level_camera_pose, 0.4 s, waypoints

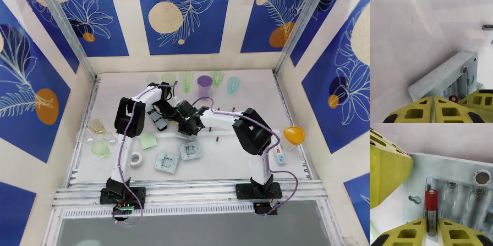R -20 932 509, -34 92 20, 91 37 -17, 9. L -37 932 566, 59 76 -28, 65 -65 -39, 0. Camera 971, -1 86 52, 100 1 0
R495733377466592520591537483009 L491733392559576472565435461000

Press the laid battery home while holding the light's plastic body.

R495733378465590527589540480000 L490735392558577473566436460000
